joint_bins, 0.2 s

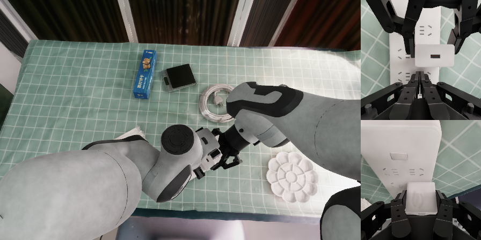R joints -12 22 13 -132 39 122 -16, 411 -115 60, -36 60 -71, -85 -52 0, 46. L joints -19 17 -17 -143 3 167 -24, 398 -59 49, 7 -14 -99, -85 -52 1, 1. Camera 209 -24 860, 40 1 -92, 0 -100 -1

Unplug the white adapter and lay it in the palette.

123 121 130 121 138 130 112 17 128 128 128 128 128 129 129 1
